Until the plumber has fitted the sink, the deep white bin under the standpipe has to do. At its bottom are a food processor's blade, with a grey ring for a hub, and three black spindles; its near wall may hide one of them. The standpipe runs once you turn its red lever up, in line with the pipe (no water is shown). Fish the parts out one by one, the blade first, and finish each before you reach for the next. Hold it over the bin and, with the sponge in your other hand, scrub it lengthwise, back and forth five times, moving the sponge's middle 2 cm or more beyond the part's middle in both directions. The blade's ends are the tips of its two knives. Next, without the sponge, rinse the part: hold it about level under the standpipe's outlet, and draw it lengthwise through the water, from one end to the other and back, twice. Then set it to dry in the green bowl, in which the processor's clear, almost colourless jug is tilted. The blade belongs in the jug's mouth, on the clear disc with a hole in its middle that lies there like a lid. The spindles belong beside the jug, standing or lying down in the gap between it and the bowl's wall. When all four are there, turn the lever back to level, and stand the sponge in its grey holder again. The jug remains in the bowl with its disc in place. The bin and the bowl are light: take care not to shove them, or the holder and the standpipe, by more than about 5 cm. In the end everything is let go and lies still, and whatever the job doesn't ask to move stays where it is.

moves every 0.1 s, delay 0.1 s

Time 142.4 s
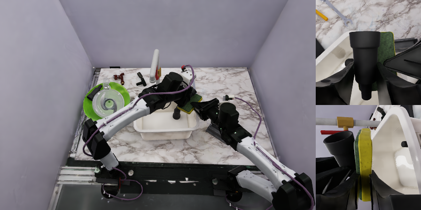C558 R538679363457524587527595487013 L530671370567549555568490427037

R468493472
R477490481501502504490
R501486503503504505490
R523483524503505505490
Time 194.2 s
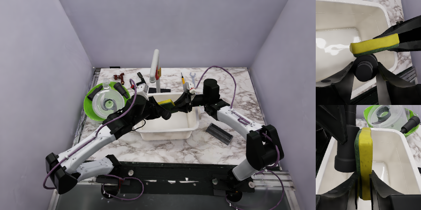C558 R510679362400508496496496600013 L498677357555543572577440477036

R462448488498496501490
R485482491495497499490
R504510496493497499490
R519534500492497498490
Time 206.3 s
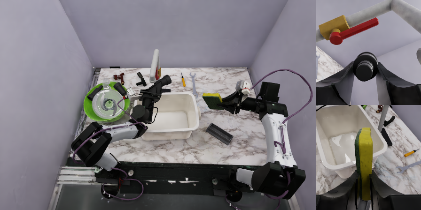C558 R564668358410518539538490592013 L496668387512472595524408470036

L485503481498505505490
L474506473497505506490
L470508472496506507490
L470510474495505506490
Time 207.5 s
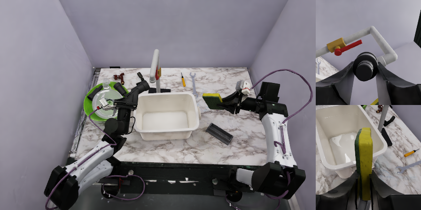C558 R564668358410518539538490592013 L470660371510467594522409465036

L541509522499502502490
L542497521
L540484518506501498490
L540485518505501498490
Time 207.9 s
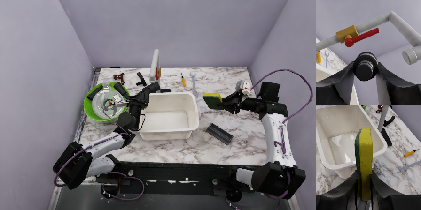C558 R564668358410518539538490592013 L483668380512473596525408471036

L540490519503502499490
L531492514
L531496513501502502490
L533499512501503503490
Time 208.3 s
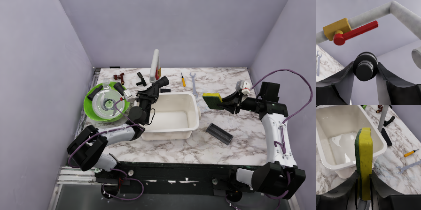C558 R564668358410518539538490592013 L492668385512473595524407470036

L521500503500504504490
L505503492499505505490
L484500480499504505490
L473501473498505505490
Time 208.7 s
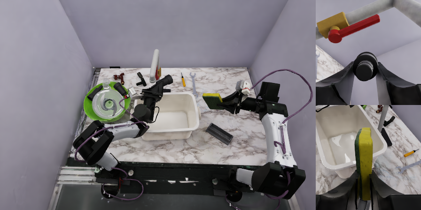C558 R564668358410518539538490592013 L496668387513473595524408470036

L469504472497505506490
L468507475496504506490
L474514478495505507490
L481519481494506507490
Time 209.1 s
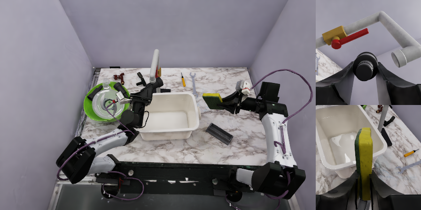C558 R564668358410518539538490592013 L483663378512469594523408467036

L487521485493506507490
L496522490493506507490
L499520492493506507490
L500518494494505506490
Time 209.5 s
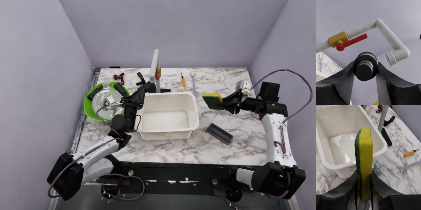C558 R564668358410518539538490592013 L475662373512469594523408467036

L499517495495504505490
L499515495496504504490
L500515495496504504490
L500514495496504504490
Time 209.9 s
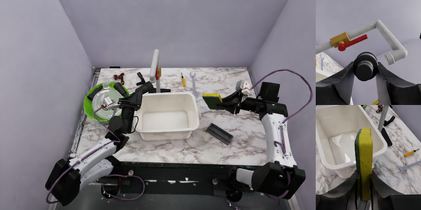C558 R564668358410518539538490592013 L473662372512469594523408467036

L500512495496504504490
L500513496496504504490
L503515498496504505490
L506517499495504505490
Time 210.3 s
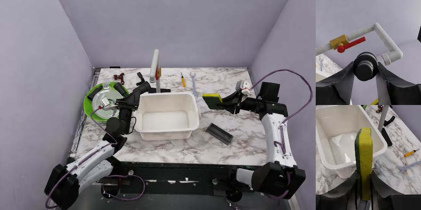C558 R564668358410518539538490592013 L470660371511468594523409466036

L508518500495505505490
L508518500495504505490
L508517500495504504490
L507517500495504504490
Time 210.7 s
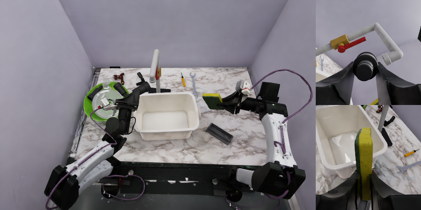C558 R564668358410518539538490592013 L470661371512469594523409467036

L507515500496504504490
L505509499497503503490
L503503499
hold
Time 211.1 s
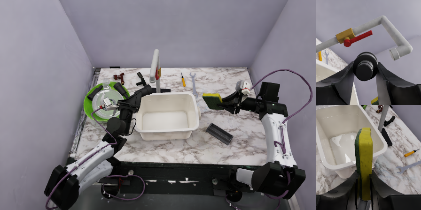C558 R564668358410518539538490592013 L472665371516473595526408470036

L499498500
L499497500
L499497500
L499497500
L499497500
L499497500
L499497500
L499497500
L499497500
L499498500
L499497500
L499497500
L499498500
L499498500
L499498500
L486503506498495503490
L473507512496490507490
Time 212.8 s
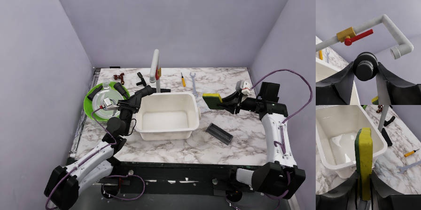C558 R564668358410518539538490592013 L472665371516474595526408470036

L469510514494488509490
L468510515493488511490
L468509515493489512490
L469505514494489511490
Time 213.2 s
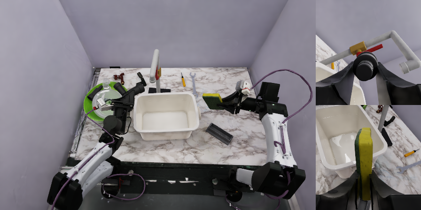C558 R564668358410518539538490592013 L461667374503478597534408478036

L467503512494489511490
L467502510493489511490
L468501510494490511490
L465501509493489511490
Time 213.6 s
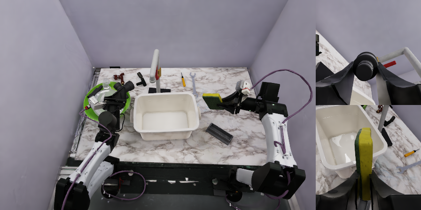C558 R564668358410518539538490592013 L448668378490482598543410488036

L464502510492489512490
L466502509492490511490
L465503510491489511490
L464505509490489511490
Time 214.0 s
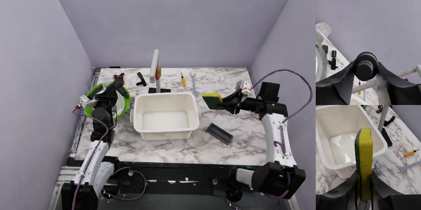C558 R564668358410518539538490592013 L435667380476485596550413499036

L466505509490490511490
L462504508490489511490
L462504507490489511490
L463504507490490510490
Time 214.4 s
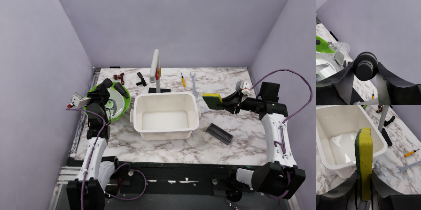C558 R564668358410518539538490592013 L420667382462490592556418514036

L462506506489489510490
L461508505488489510490
L464509504489490509490
L464515501488489509490
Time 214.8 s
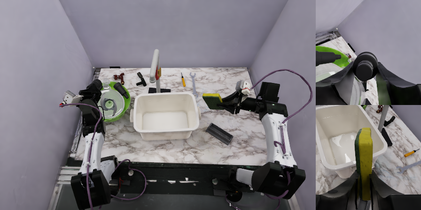C558 R564668358410518539538490592013 L409669383451494587558423527036

L465520499486489509490
L469518499487491508490
L474522497487491507490
L480523496488493506490
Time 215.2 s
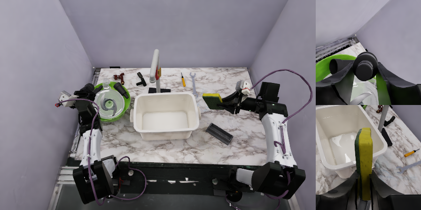C558 R564668358410518539538490592013 L399675383443501582559431542036

L484523495489494505490
L485525494489494504490
L489522495491495503490
L493524495491496502490
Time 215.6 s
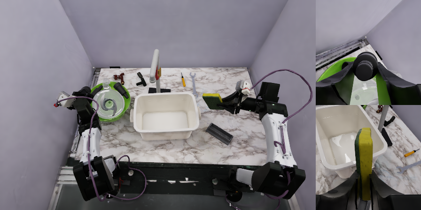C558 R564668358410518539538490592013 L394678382438504579559436549036

L495525495491497501490
L495526495492497501490
L495526495492498501490
L495526495492498501490
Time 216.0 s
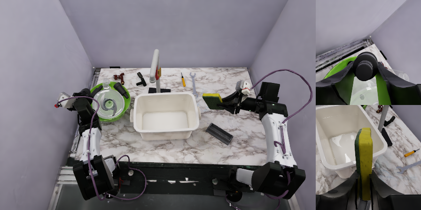C558 R564668358410518539538490592013 L394682381437506577558438553036

L495522495492498501490
L496520496493498502490
L497518496494498502490
L497517496494498501490
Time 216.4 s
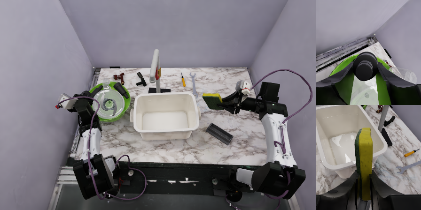C558 R564668358410518539538490592013 L393685380436509576558440555036

L498514497495499501490
L498511498496499501490
L498511498496499501490
L498511498496499501490
L498510498496499501490
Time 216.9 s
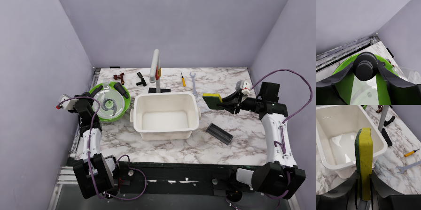C558 R564668358410518539538490592013 L393687380435511576557441557036

L499507498
L499503499
hold
hold
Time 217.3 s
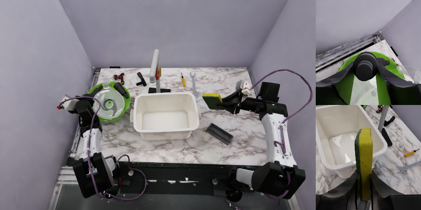C558 R564668358410518539538490592013 L392689380435512575558443559036

hold
L499500505502503501490
L498501509504506501490
L498508509504505501490
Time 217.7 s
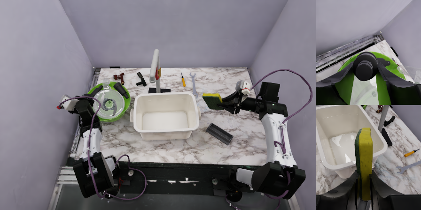C558 R564668358410518539538490592013 L391690380434512575557444559036

L501511507503504501490
L504508505504503501490
L504503504504503501490
L503502504503503501490
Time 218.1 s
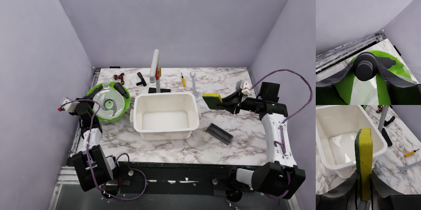C558 R564668358410518539538490592013 L390695381435511576558443558036

L503505503
L503506503
L503509501499502499490
L503510501
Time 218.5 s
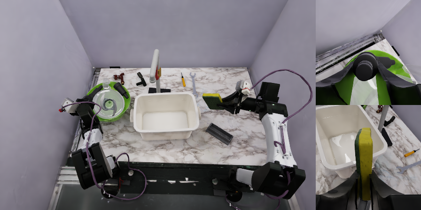C558 R564668358410518539538490592013 L391696381437510577559442556036

L502508500498501499490
L502507500
L501506500
L502505500
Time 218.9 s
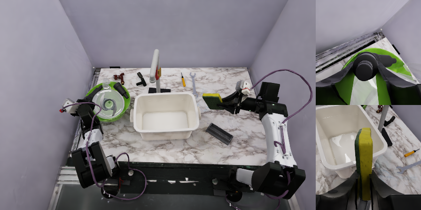C558 R564668358410518539538490592013 L391697381437510577560443556036

L502505500
L502505500
L502505500
L501506500
L501505500
L501505500
L501504500
L501503500
L501503500
